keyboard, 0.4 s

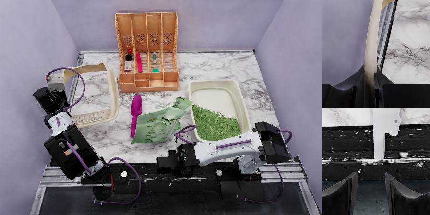R 83 852 178, -2 96 28, 100 2 -1, 45. L -470 784 505, -32 41 86, 95 21 25, 11. Camera 928, 1 87 50, 100 -1 0

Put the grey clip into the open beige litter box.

R> d1 f6 L> f1 x11
